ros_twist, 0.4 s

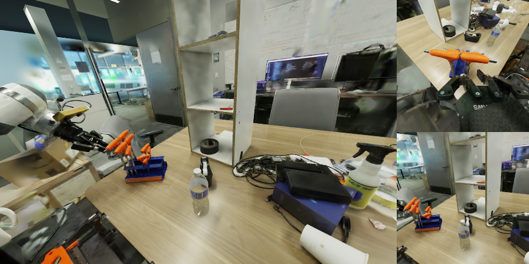R 362 366 221, 51 -53 -67, -71 -70 1, 30. Camera 204 -281 487, 74 54 -41, 56 -83 -8

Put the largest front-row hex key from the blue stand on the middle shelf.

twist: {linear: {x: 0.000, y: 0.001, z: -0.001}, angular: {x: 0.00, y: 0.00, z: 0.00}}
gripper: {position: 0.030}
